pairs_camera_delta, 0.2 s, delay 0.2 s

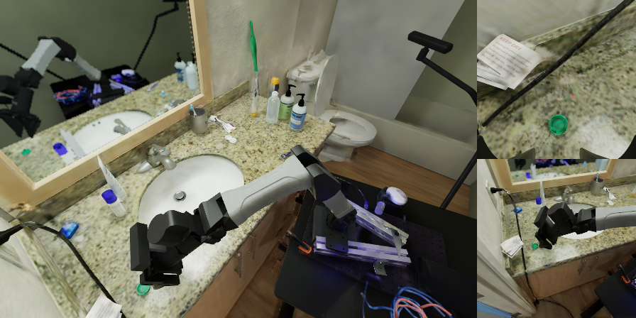R -207 296 568, -75 62 24, -35 -67 66, 54. Camera 671, 0 -71 -70

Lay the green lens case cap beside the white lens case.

position x=-27 y=+25 z=+12 rotation rx=+0.1 ry=+0.3 rz=-0.2 grip=-1
